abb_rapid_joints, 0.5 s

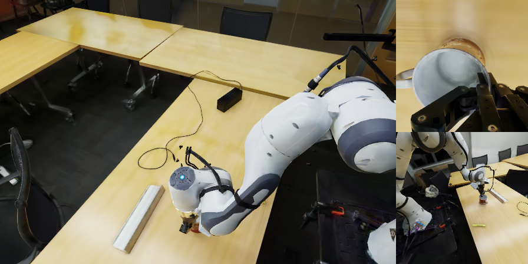R joints 0 50 5 -101 -20 147 28, 637 44 104, -1 -12 -99, 16 98 -12, 6. Camera 488 425 976, 21 -68 -70, -96 -28 -2
MoveAbsJ [0.3,49.5,4.9,-100.8,-19.7,146.8,27.6], vmax, fine, tool0;
g_MoveTo 6.2;

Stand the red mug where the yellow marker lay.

MoveAbsJ [4.3,49.5,6.3,-99.7,-20.9,145.4,27.3], vmax, fine, tool0;
g_MoveTo 0.2;
